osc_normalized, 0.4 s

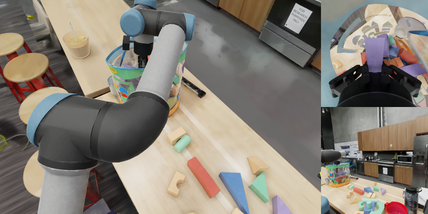R 567 498 187, -26 -12 -96, 62 74 -26, 30. Camera 162 -2 790, 45 43 -78, 70 -72 0

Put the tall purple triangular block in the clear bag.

[0.000, 0.000, 0.002, 0.000, 0.000, 0.000, 1.00]
